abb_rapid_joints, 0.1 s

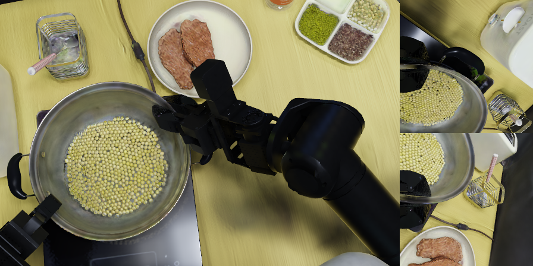R joints -14 -11 30 -110 -41 61 -13, 464 66 114, 53 54 -65, 52 -82 -25, 8. L joints 36 52 15 -129 117 30 49, 332 283 115, 47 -22 -85, 40 -81 43, 8. Camera 195 49 1025, 22 -5 -97, -20 -98 0
T_ROB_R: MoveAbsJ [-14.0,-11.1,29.8,-109.9,-40.5,61.2,-13.1], vmax, fine, tool0;
T_ROB_R: g_MoveTo 8.5;
T_ROB_L: MoveAbsJ [35.6,51.9,15.5,-128.9,117.4,29.6,48.8], vmax, fine, tool0;
T_ROB_L: g_MoveTo 7.7;

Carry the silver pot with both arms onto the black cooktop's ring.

T_ROB_R: MoveAbsJ [-15.8,-13.1,32.2,-108.5,-43.9,58.7,-14.0], vmax, fine, tool0;
T_ROB_R: g_MoveTo 0.0;
T_ROB_L: MoveAbsJ [35.6,52.0,15.1,-128.0,116.9,29.6,48.4], vmax, fine, tool0;
T_ROB_L: g_MoveTo 0.0;
